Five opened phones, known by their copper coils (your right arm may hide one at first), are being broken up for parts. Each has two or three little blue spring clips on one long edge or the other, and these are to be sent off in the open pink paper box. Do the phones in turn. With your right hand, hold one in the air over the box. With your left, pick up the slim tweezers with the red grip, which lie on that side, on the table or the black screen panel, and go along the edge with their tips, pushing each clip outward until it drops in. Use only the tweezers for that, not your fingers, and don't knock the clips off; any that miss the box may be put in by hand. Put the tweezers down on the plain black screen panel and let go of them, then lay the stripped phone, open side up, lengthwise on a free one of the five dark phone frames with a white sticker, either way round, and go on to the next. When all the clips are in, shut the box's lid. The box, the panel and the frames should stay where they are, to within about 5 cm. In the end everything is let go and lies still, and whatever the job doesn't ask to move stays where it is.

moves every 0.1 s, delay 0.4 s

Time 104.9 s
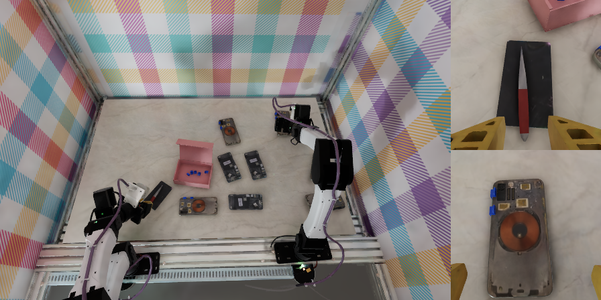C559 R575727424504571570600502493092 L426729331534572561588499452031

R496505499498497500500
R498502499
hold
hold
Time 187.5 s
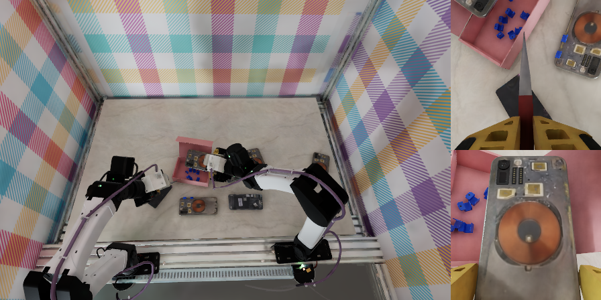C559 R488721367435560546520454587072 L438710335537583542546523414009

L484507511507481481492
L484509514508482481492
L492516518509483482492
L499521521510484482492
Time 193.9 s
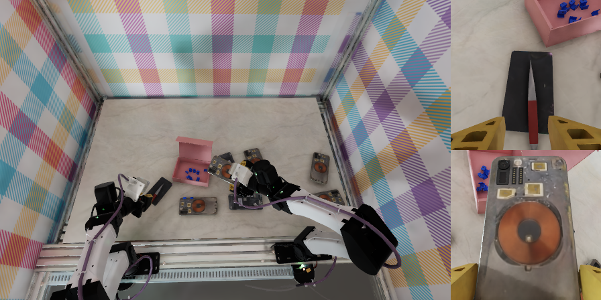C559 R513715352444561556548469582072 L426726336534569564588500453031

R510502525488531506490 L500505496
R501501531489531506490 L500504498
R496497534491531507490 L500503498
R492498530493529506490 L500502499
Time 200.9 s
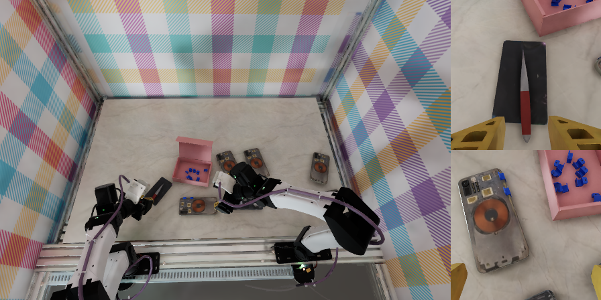C559 R494723336436575517526500597092 L427728334535571561588499452031

R486503489499486505500
R487503489499487504500
R487502489499487504500
R487502489499487504500
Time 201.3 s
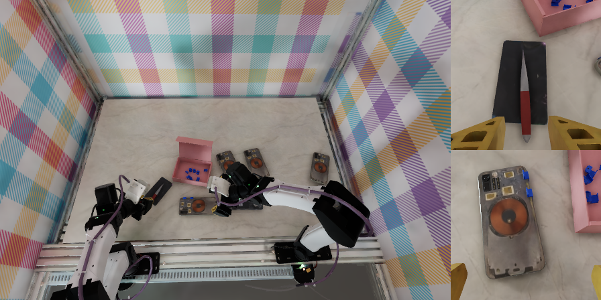C559 R491726333434575510514500599092 L427728334535571561588499452031

R488502489498488504500
R491501490498490504500
R493499490498491504500
R494497491498492504500
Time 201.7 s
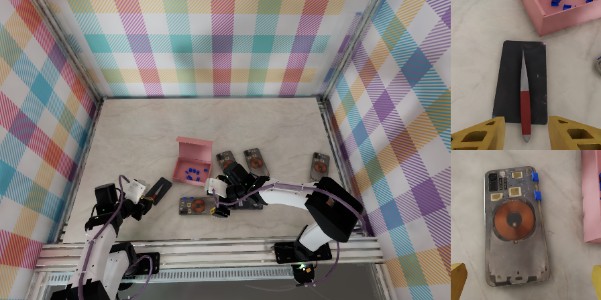C559 R489728333434575505507500600092 L427728334535571561588499452031

R495498491498493504500
R495498492498494504500
R495498492497494504500
R497499492497495503500
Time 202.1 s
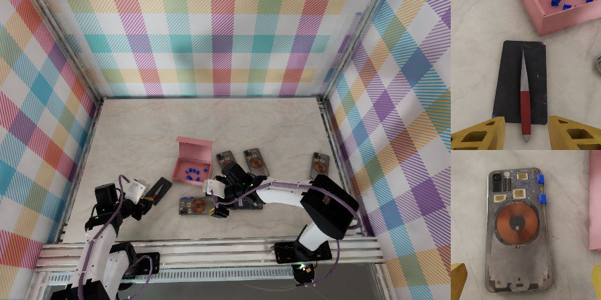C559 R488729332433574503503500600092 L427728334535571561588499452031

R498500494498496502500
R499499496
hold
hold
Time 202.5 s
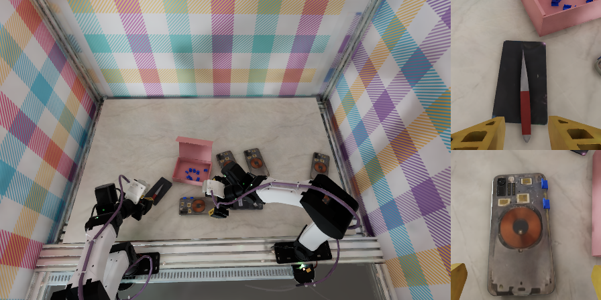C559 R487729331431573499500501600092 L427728334535571561588499452031

hold
R501502501
R502502501
R501501501
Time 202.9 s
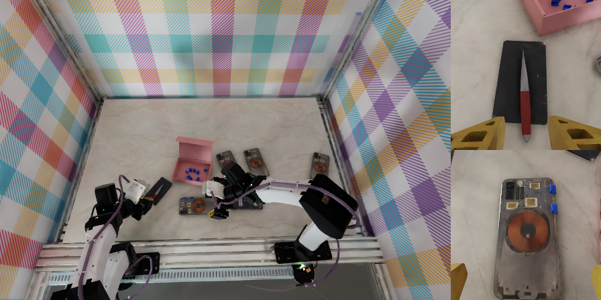C559 R486728330430572497497502600092 L427728334535571561588499452031

hold
R502501500
R501501500
R501501500
R501501500
hold
R501501500
R501501500
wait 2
R497509500
R493517499
R493516499
R493517498
R494514500
R495516500
R497515500
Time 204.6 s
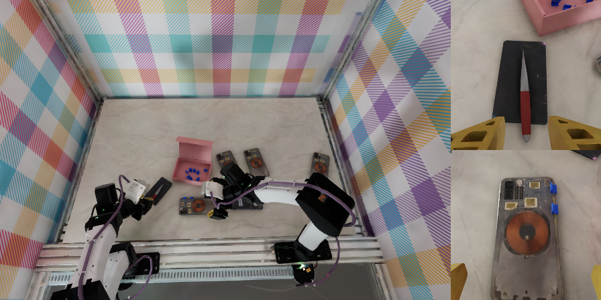C559 R485732330431572496496502600092 L427728334535571561588499452031

R498513500
R499511501
R500512500
R500513500
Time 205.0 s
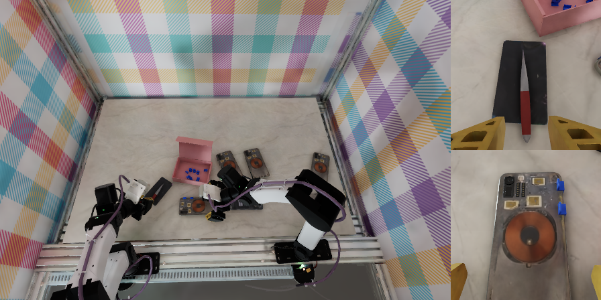C559 R483735329430572496496502600092 L427728334535571561588499452031

R501512500
R500508500
R501505500
R501504500
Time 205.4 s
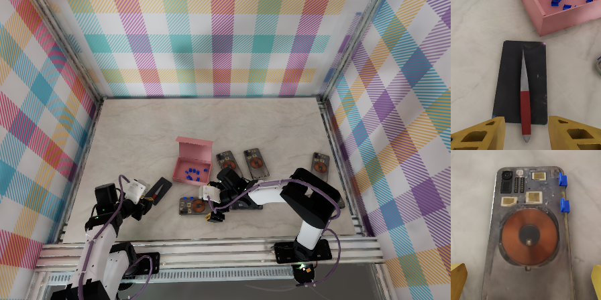C559 R483738329430571496496501600092 L427728334535571561588499452031

R501505499
R502505499
R502505499
R502503499
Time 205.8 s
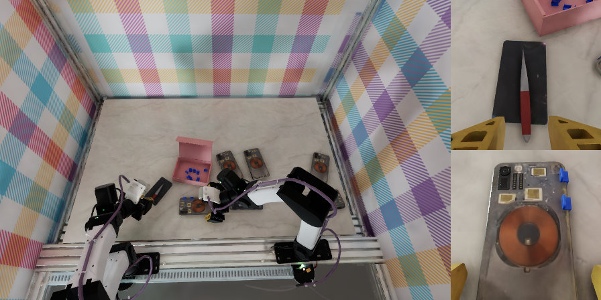C559 R482739330430571496496501600092 L427728334535571561588499452031

hold
hold
hold
hold
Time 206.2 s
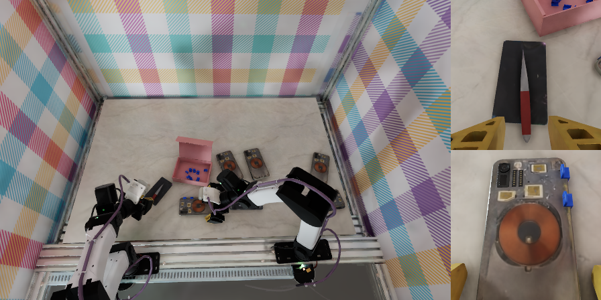C559 R483740329430572497497501600092 L427728334535571561588499452031

R500500500500499500462
R500500500500499500462
R500500500500500500480
R500500500500499500483
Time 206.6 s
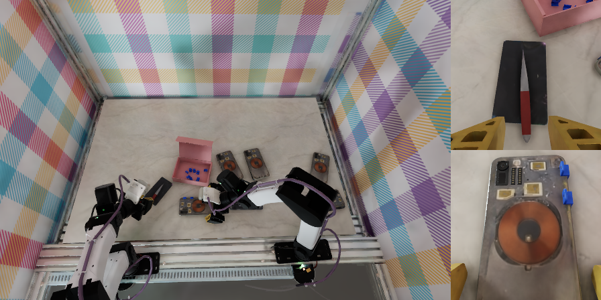C559 R483740329431572497498501600092 L427728334535571561588499452031

R500500500500499500483
R500500500500499500483
hold
hold
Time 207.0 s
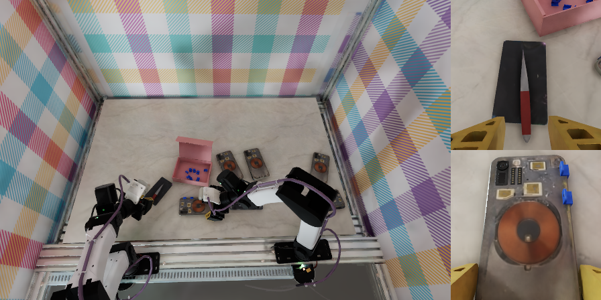C559 R483740329431572498498501600072 L427728334535571561588499452031

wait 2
R499494499501500502490
R499488498502500504490
R498474495503502508490
R497460493504504511490
R497446495502508510490
R492433504500513509490
R492429510498516507490
R490436522497519504490
R487443532496520503490
R487449539496520503490
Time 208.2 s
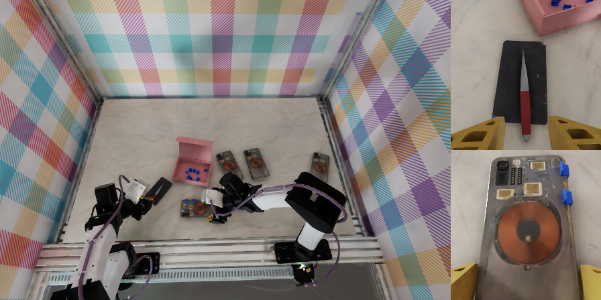C559 R485735326429571499500502600072 L427728334535571561588499452031

R488462544497520504490 L502507503
R489474545498519505490 L503512506500499500500
R490486544498518505490 L503515508
R492487532500514505490 L502510507
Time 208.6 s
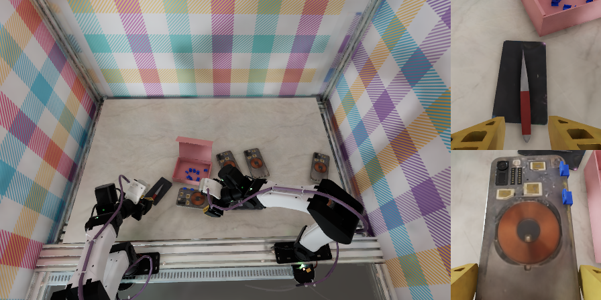C559 R483722330430571506515506599072 L427728334535571561588499452031

R491486525502510507490 L500509510502497502500
R488483521504508508490 L499510510502496502500
R487485521505507509490 L499513509502497502500
R487486522506507509490 L497511508502496502500
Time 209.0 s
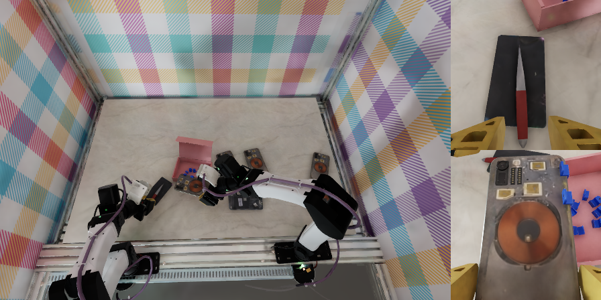C559 R481721341433573513531511594072 L428733334536572559587496451031

R487483521507506510490 L497508508502497503500
R489481519507505510490 L497505508503498503500
R490482518506505509490 L497506507502498503500
R492485516506505508490 L497509504502498502500
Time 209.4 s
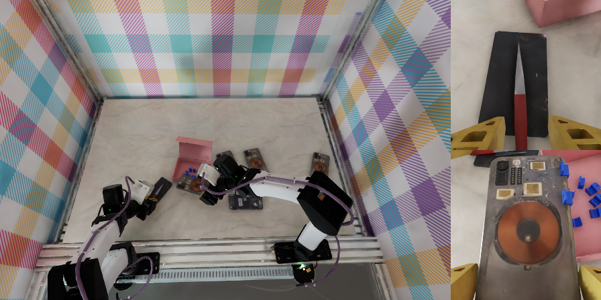C559 R481724341435574514534513593072 L429736335536572559588496452031

R492487515505505508490 L498509503501498502500
R493486514505504508490 L498505503501498502500
R492484514505504508490 L497501504502498502500
R492481515506504508490 L497501502
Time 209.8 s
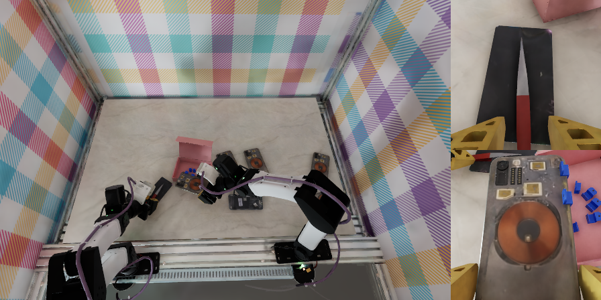C559 R480724343433573516535512593072 L428739336535572560588496453031

R492481515506504508490 L498502501
R492481514506504508490 L498502501
R492481514506504508490 L498501501
R493482513505503507490 L498502500
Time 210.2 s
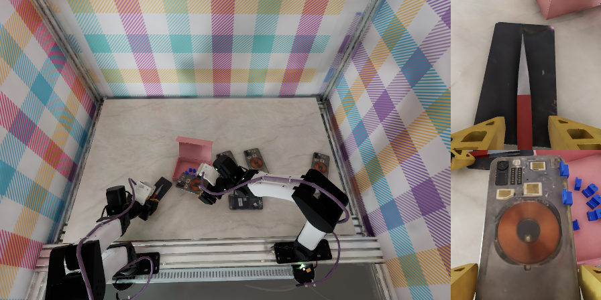C559 R480725343434573516535512593072 L428740337535571561588497453031

R495485510504502506490 L499502500
R496488507503502504490
R497490503503501503490
R498492501
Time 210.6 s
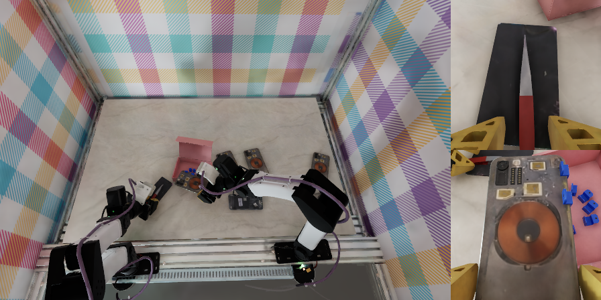C559 R479724345432571518537512592072 L428740337533571562589498454031

R498493499
R499494498
R499495498
R500496499
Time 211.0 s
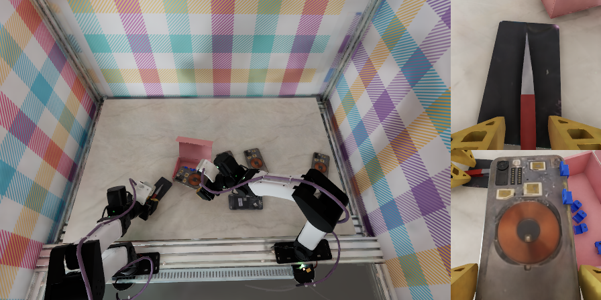C559 R479723347430569521538511592072 L428741337533572562589499455031

R500497499
hold
hold
hold
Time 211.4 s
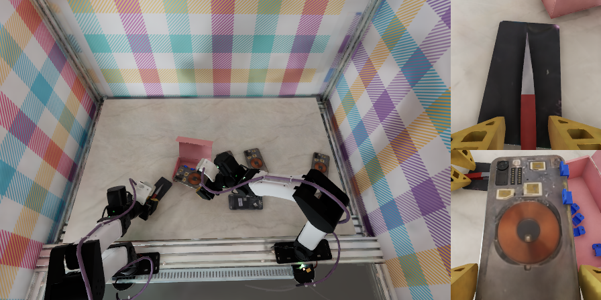C559 R478721347430568522539510592072 L428741337533572562589499455031

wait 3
L500500499500500500468
L500500499500500500468
L500500499500500500487
L500500500500500500492
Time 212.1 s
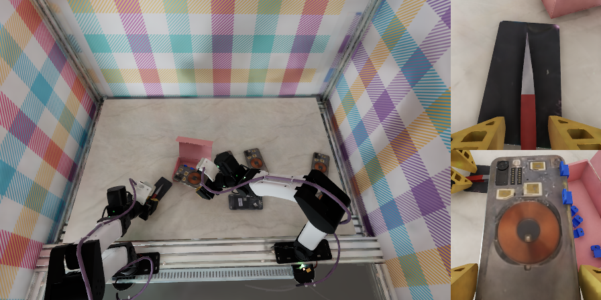C559 R478721347429567522539510592072 L428741337533572562589499455031

L500500500500500500492
L500500500500500500492
hold
hold
